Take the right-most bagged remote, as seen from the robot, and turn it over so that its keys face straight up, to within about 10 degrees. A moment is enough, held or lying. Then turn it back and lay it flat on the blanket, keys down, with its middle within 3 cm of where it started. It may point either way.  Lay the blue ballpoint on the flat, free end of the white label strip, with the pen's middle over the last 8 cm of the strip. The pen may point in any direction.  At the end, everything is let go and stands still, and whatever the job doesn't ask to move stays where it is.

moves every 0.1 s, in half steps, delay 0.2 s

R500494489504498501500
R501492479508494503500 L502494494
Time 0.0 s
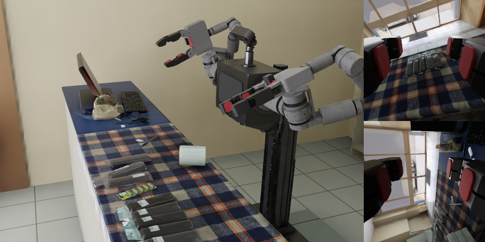C520 R477607823412536468534593511106e579622895 L543608582412536471482531593106e691609637

R501484456512490502500 L502494494
R501478439518488504500e507440492 L501494496
R497470414523482506500e512422483 L501494498
R495466396527478508500 L501496498
R492472385527478508500
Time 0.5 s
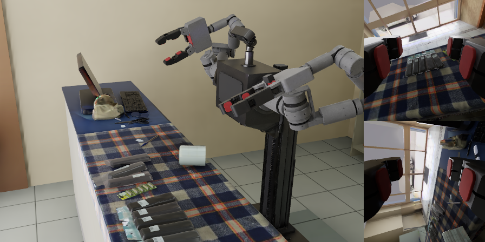C520 R477601810414537465529592526106e581610891 L543608582412537471482531593106e691609637

R488480379530480506500
R484490378529480508500
R482502377527480508500
R482514377526480505500e509410427
R479524380526480505500e506414419
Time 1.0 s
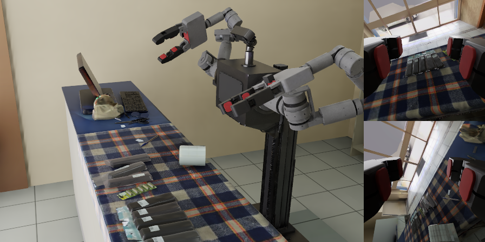C520 R473595778419541458515584553106e584585878 L543608582412536471482531593106e691609637

R477536379525482507500
R478542382523482506500
R480552389525482507500
R480558391525482507500
R480570395526482505500
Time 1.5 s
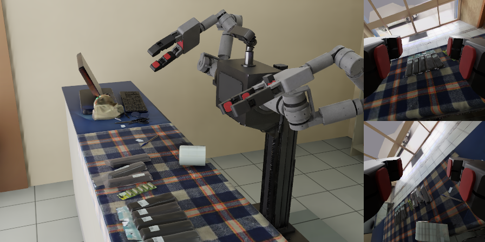C520 R467602749423545455501572570106e583565859 L543608582412536471482531593106e691609637

R483576400525480507500
R484582407527480508500e490468386
R485588410527480508500e488476379
R485592410527482508500
R485590410527480508500
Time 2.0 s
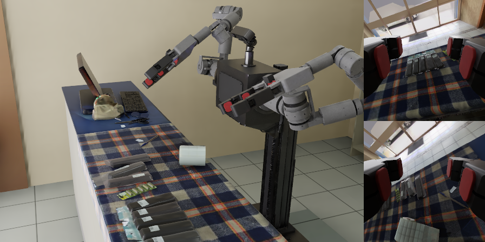C520 R462623719429552452481551584106e576552828 L543608582412536471482531593106e691609637

R487584406527478508500
R488578404529480508500
R484572401529480508500
R485572399528480506500
R486570397528480506500
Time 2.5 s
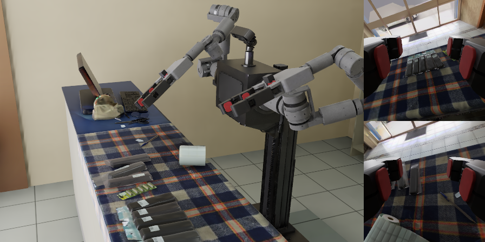C520 R458644692434559453462527588106e564552798 L543608582412536471482531593106e691609637

R485572399527480508500
R487568412523484506500
R490568426521486506500e363544445
R490562445516490504500
R491562465512492502500
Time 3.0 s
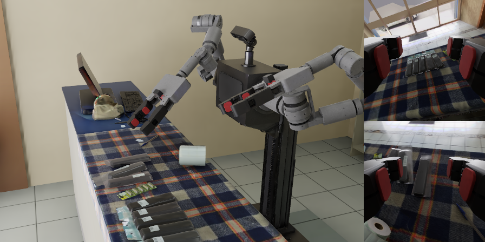C520 R455661665439565456445505584106e541561777 L543608582412536471482531593106e691609637

R497546484508496503500
R498532495
R499522502
R499512504
R499506504
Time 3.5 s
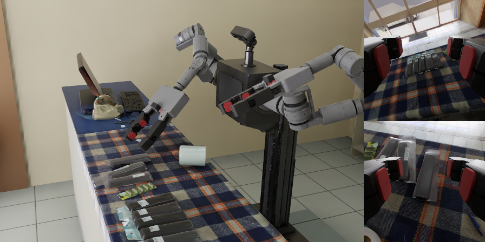C520 R453672660439567457443501582106e521569771 L543608582412536471482531593106e691609637

Re489502502
Re490502503
hold
hold
hold
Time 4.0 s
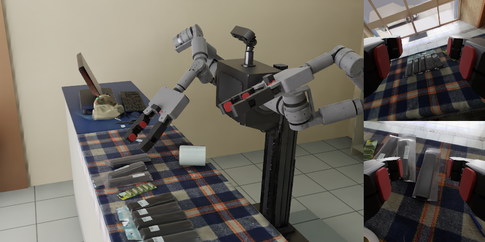C520 R454673660439567457443500582106e520570771 L543608582412536471482531593106e691609637

hold
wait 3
R504512501500500500495
R507524505500500500495
R510532508500500500489
R512536508500500500489e477514498
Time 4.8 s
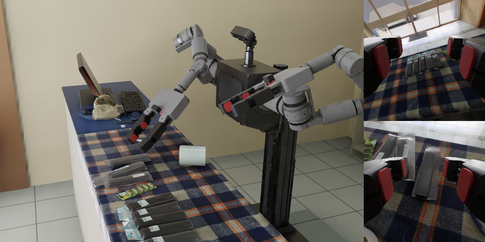C520 R454675661438567458444500583104e519571770 L543608582412536471482531593106e691609637

R513536507500498500489e475516498
R511536506500498500489
R505530504500500500515
R502524501500500500494
R502520501500500500506e469522497
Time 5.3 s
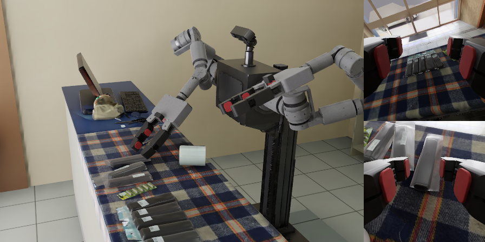C520 R456684663439567457443500582063e516574769 L543608582412536471482531593106e691609637

R502516501e467524499
R500512500
R498508499
R500506500500500500507
R500504500e471520503
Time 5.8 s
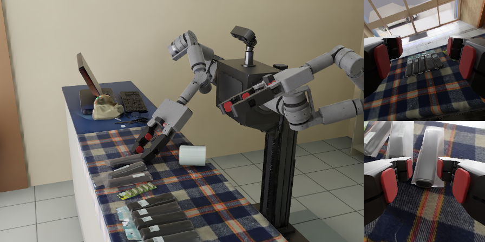C520 R457688663439567457443500582074e511578768 L543608582412536471482531593106e691609637

R500502500500500500489e471518503
R500502500500500500489
R500500500500500500489
R500500500500500500489
R500500500500500500489
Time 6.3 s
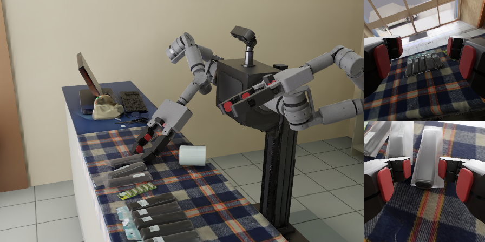C520 R457689663439567457443501582042e508580768 L543608582412536471482531593106e691609637

R500500500500500500489
R500500500500500500489
R500500500500500500489
R500500500500500500492
R500500500500500500493
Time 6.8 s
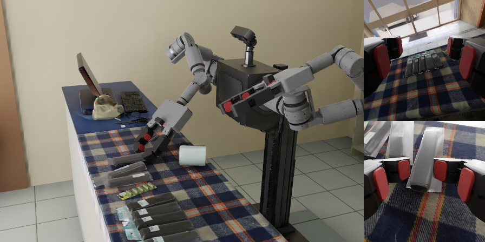C520 R457689663439567457443501582023e508580768 L543608582412536471482531593106e691609637

R500500500500500500495
R500500500500500500495
R500500500500500500505
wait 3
R498496499
R496492499
R492482497
R491474497e483502511
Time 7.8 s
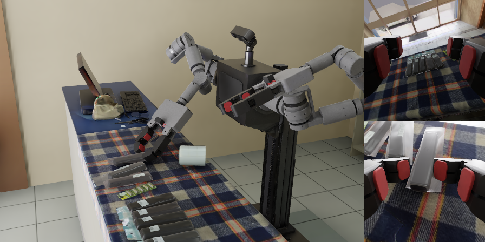C520 R457689663440567457443500582023e508580769 L543608582412536471482531593106e691609637

R487464495498502499500e483498513
R482456496494504500500
R483452500485510499500
R485444501477516498500
R488442504465522496500
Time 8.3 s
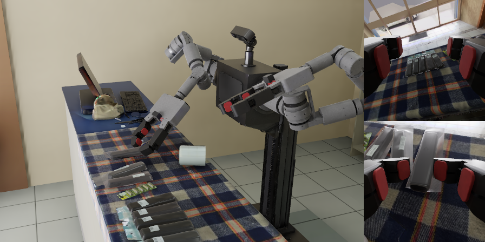C520 R453679662438565456446505584023e506578772 L543608582412536471482531593106e691609637

R490440505456526497500
R491436507448528496500
R492436510443528492500
R497438509441526492500
R493436508441524494500
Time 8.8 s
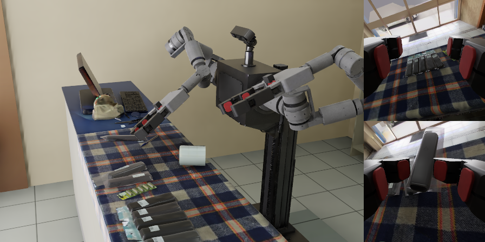C520 R451663664430548448469544584023e506575775 L543608582412536471482531593106e691609637

R495436509439520493500
R494436511438520490500
R495436509438516490500
R497438509438512490500
R497440509436510490500e467552484
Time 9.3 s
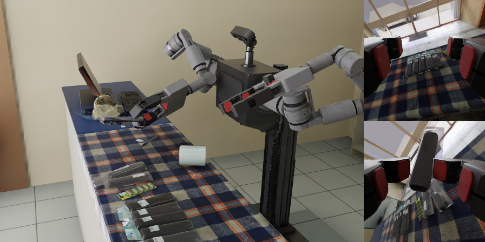C520 R449645667421522443489586549023e503580774 L543608582412536471482531593106e691609637

R495440509436508490500e466562482
R497440509436504488500
R497438509434500487500
R494438511434498489500
R496436511436496490500
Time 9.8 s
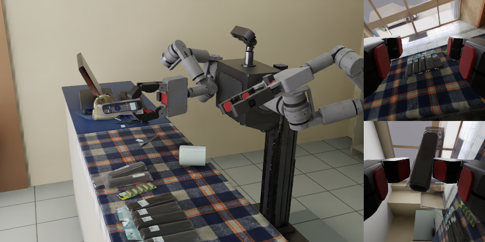C520 R448629669419496442501600492023e497593769 L543608582412536471482531593106e691609637

R497442509436492488500e468566499
R497438509436490490500e468570501
R497438509438486490500
R496440511438484490500
R494438511438480490500
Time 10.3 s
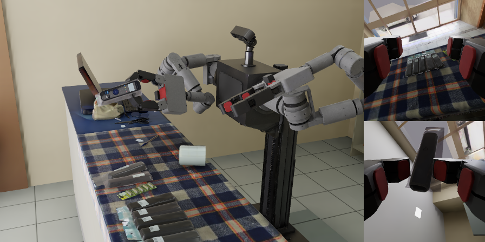C520 R447613672422471445515577438023e491608768 L543608582412536471482531593106e691609637

R495440509439478491500
R496440511441474492500
R496440511441472492500e482544515
R497440509443470492500e485544512
R497444509447470494500
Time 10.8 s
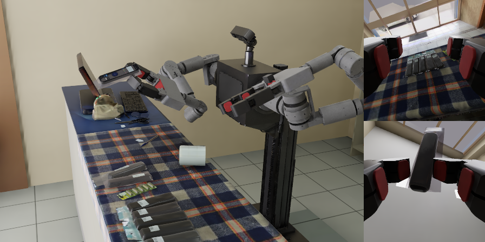C520 R445596675429447453536530412023e487618770 L543608582412536471482531593106e691609637

R497454508456476497500
R498464506467480499500
R499476504479484499500
R499484502485490499500
R500492500492496499500
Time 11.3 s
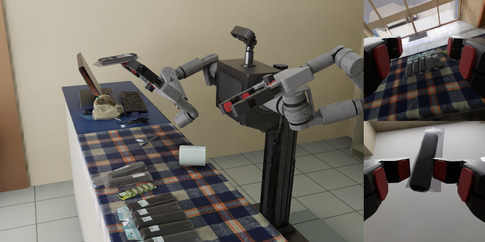C520 R444585677436434460556496417023e485625771 L543608582412536471482531593106e691609637

hold
hold
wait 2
R500506500506504500500
R501512498511506500500
R501524496521512501500
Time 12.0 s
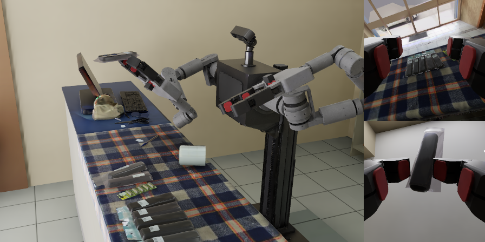C520 R444584677436433461556494417023e485625771 L543608582412536471482531593106e691609637

R502532494528518504500
R502544494541526504500
R503554492549530505500
R505558491555530507500e503484499
R506560489559528508500e503482497
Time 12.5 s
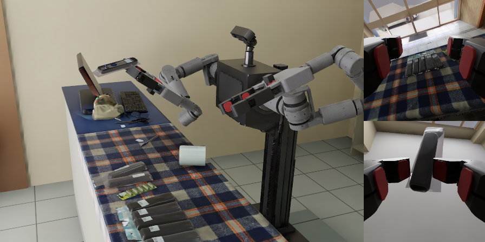C520 R445594675430445454540523411023e485621771 L543608582412536471482531593106e691609637

R503560491561526509500
R503562491561524509500
R505562491561520509500
R505562491562518510500
R503560491564514510500
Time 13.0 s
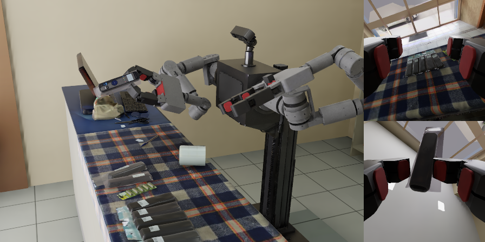C520 R446611673422467447516572432023e487614770 L543608582412536471482531593106e691609637

R503562491566512511500
R503562491566508511500e507464505
R505564491564506510500e507466505
R506562489564502512500
R505562491566500513500
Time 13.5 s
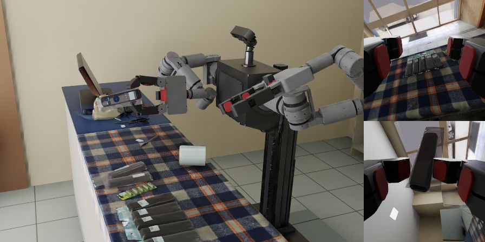C520 R447628670419493442502599485023e490602771 L543608582412536471482531593106e691609637

R506560489566496511500
R506562489564494510500
R505564491564490510500
R506564489564488510500
R506562489562484510500
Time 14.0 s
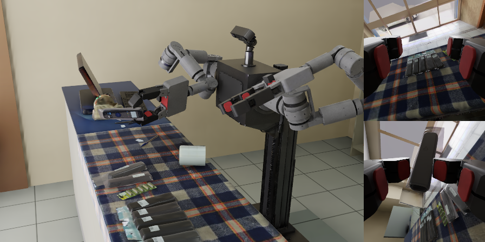C520 R449645667421520442490589545023e494590773 L543608582412536471482531593106e691609637

R505562491562482510500
R506564489562478510500
R505564491559476506500e527464508
R505562491557474506500e529468502
R505558493555474507500
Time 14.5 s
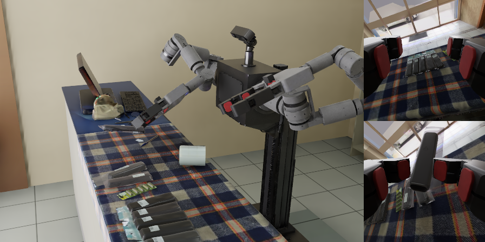C520 R450661664428546448471548582023e498582776 L543608582412536471482531593106e691609637

R505556491549474505500
R505554491545474504500
R508552494535478502500e516502485
R510550497527482501500e517504483
R508544496516488502500
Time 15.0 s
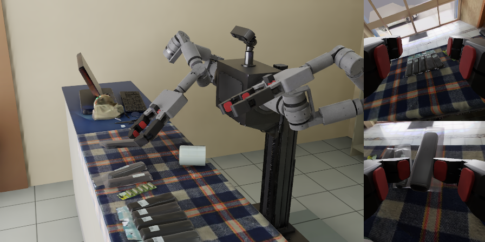C520 R451675662437563456449509585023e503579774 L543608582412536471482531593106e691609637

R509544499510494501500
R506538500506496500500
R508534501
R506524500
R504516501
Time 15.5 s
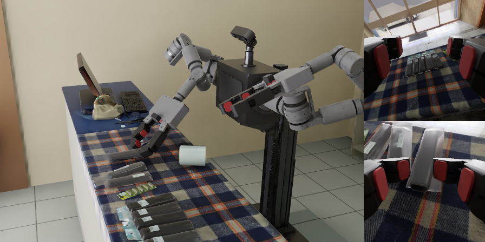C520 R453685661439567457443500582023e504582770 L543608582412536471482531593106e691609637

R504510501
R502504501
hold
hold
hold
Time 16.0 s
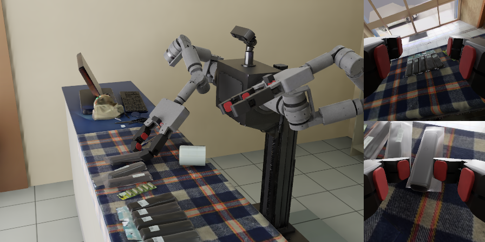C520 R454687662439567457443500582023e504583769 L543608582412536471482531593106e691609637

hold
R500500500500500500540
R500500500500500500540
R500498500500500500530
R500496500500500500513
R498492499
R498486499500500500507e492502504
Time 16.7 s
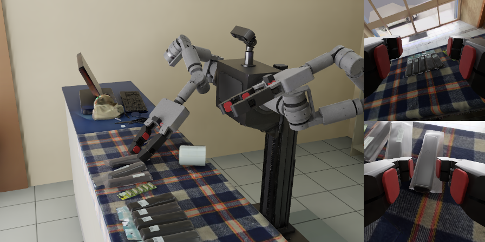C520 R454687662439567457443500582061e504583770 L543608582412536471482531593106e691609637

R496476499e495496507
R494468498
R492462497500500500521
R489452496500500500525
R491454497500502500524
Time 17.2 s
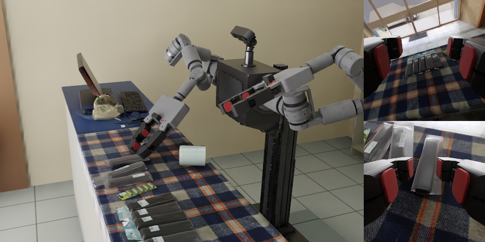C520 R454682661440567457442500582073e504582771 L543608582412536471482531593106e691609637

R491456497500500500524e521474507
R492466497500500500505e523472508
R496474499
R498486499
hold
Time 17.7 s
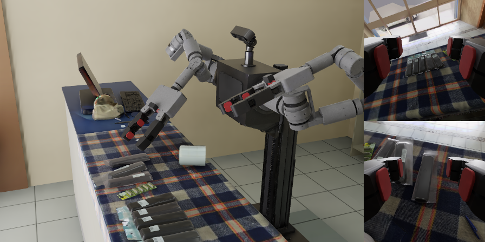C520 R450670661438567458443500582106e507576773 L543608582412536471482531593106e691609637

hold
hold
R502498511497496501500
R505496521497492501500
R510488542497482503500
R516484563494474506500e481442608
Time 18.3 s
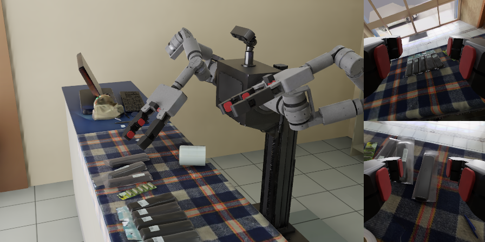C520 R452670662440567455440501580106e505573781 L543608582412536471482531593106e691609637

R518476585491468507500e475444646
R527474597491462507500
R524478604494460506500
R523482602495460502500
R522494604496462499500
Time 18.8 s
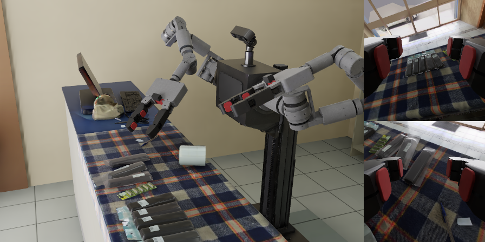C520 R458665685454560435419500558106e499565816 L543608582412536471482531593106e691609637

R524502606498462495500e553508668
R530512594502462494500
R524512581502466494500
R516528561501476496500
R516538540499484496500
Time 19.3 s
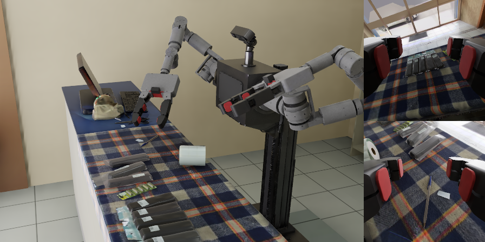C520 R464668711481562423404504527106e501570854 L543608582412536471482531593106e691609637

R505548521501492498500
R504552508
R499546502
R500538500
R502524501
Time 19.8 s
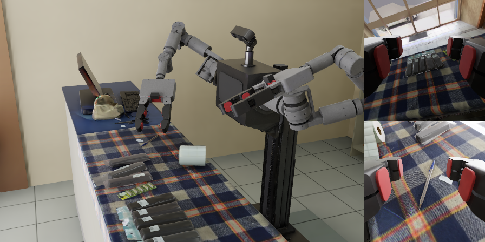C520 R466679717488562422402505519106e498578862 L543608582412536471482531593106e691609637

R499514502
R498506499
hold
hold
hold
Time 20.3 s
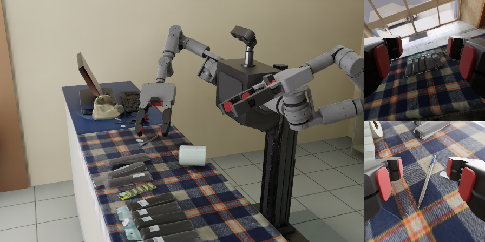C520 R466683717488562422402505520106e494583862 L543608582412536471482531593106e691609637

hold
R500502500500500500495
R500504500500500500495
R498508499500500500491
R498508499500500500491
R498508499500500500491
R498510499500500500491
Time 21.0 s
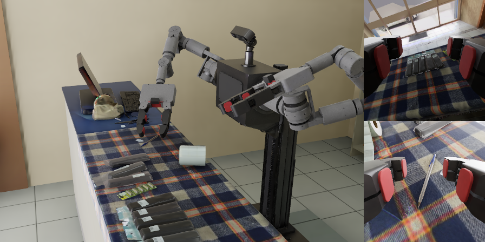C520 R466684717488562422402505520082e493584863 L543608582412536471482531593106e691609637

R498510499500500500491
R498510499500500500491
R501510498500500500491
R500508500500500500491
R500508500
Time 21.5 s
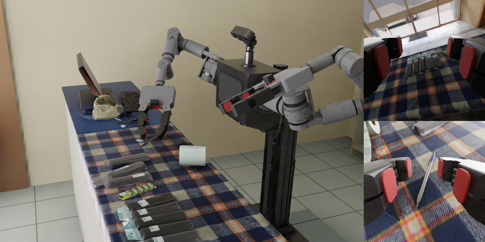C520 R465687716488562422402505520018e492586863 L543608582412536471482531593106e691609637

R500508500500500500491
R500508500500500500491
R500508500500500500491
R500510500500500500491
R500508500500500500496
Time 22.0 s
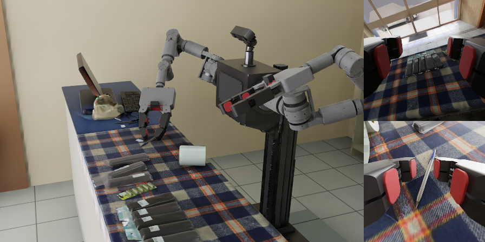C520 R465689716488562422402505519020e490588863 L543608582412536471482531593106e691609637

R499508502500500500491
R500508500500500500496
R500506500500500500491
R500506500501500498507
R500508500
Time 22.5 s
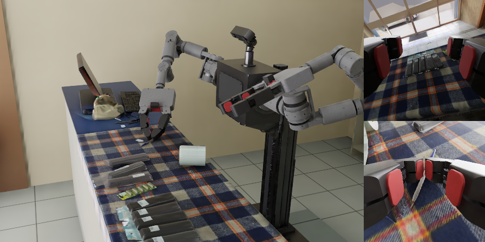C520 R465690716488561422402504519022e490590864 L543608582412536471482531593106e691609637

R500506500
R500506500
R499506502e496512505
R500500500500500500500
R500500500500500500500
